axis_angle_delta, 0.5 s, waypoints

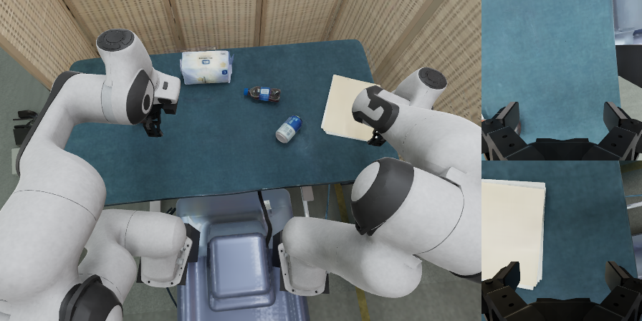R 406 -456 179, 7 -1 -100, -99 8 -7, 85. L 332 239 311, 1 0 -100, -100 3 -1, 85. Camera -49 -13 1044, 34 1 -94, 6 -100 1

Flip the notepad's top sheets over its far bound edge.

right position: 3.0 -8.9 -6.0; rotation: -0.17 -0.70 -0.69 2.4
